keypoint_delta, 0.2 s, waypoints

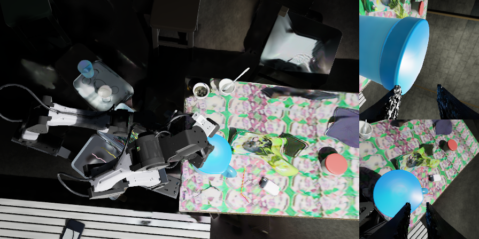R 85 852 182, 63 74 22, 66 -37 -65, 21. L 28 995 223, 91 29 -29, 32 -94 7, 43. Camera 1782, 0 95 30, 100 0 0

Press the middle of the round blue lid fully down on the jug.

R524528510470521485469529494 L478506509501490500501499500
